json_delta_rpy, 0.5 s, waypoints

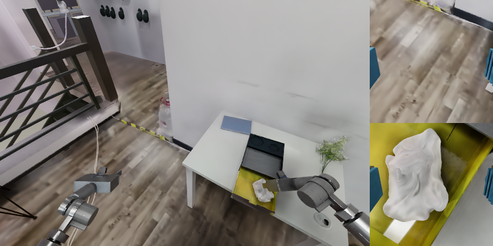R 417 -391 107, 42 4 -91, 9 -100 0, 74. L 470 387 120, 76 2 -65, -1 -100 -4, 74. Base. Camera 59 1 831, 74 3 -68, 1 -100 -2

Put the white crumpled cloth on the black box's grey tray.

{"right": {"position": {"x": 17.9, "y": 27.9, "z": -52.0}, "rotation": {"roll": 0.4, "pitch": -0.2, "yaw": 0.6}}, "left": {"position": {"x": -0.1, "y": 0.0, "z": -0.2}}, "base": {"forward": -0.2, "left": -0.1, "turn_left": 0.0}}
